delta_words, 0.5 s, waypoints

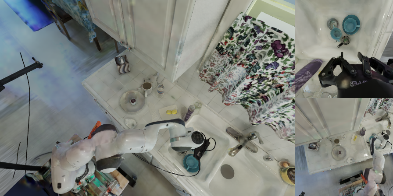R 273 1148 201, 3 100 7, -62 8 -78, 60. Camera 1438, 0 89 45, 100 0 0

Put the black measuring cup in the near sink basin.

R left 11 up 3 near 7 tipnear 2 cw 1 close 1
